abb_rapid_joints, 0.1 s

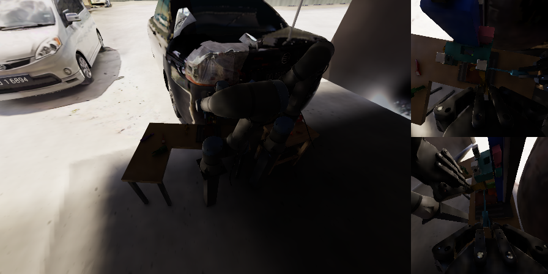R joints -57 -90 -145 -12 123 -22, 333 -21 701, -2 63 -78, 87 -37 -32, 16. L joints -97 -72 -142 -44 93 4, 330 89 718, 22 2 -97, -20 -98 -7, 9. Camera -509 482 1448, 66 -24 -71, -35 -94 0
T_ROB_R: MoveAbsJ [-56.8,-90.2,-144.8,-11.8,122.7,-22.2], vmax, fine, tool0;
T_ROB_R: g_MoveTo 15.5;
T_ROB_L: MoveAbsJ [-97.1,-71.6,-141.8,-43.9,93.1,4.1], vmax, fine, tool0;
T_ROB_L: g_MoveTo 8.6;

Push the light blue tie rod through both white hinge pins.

T_ROB_R: MoveAbsJ [-56.7,-90.8,-144.5,-11.5,122.6,-22.0], vmax, fine, tool0;
T_ROB_R: g_MoveTo 0.5;
T_ROB_L: g_MoveTo 0.0;
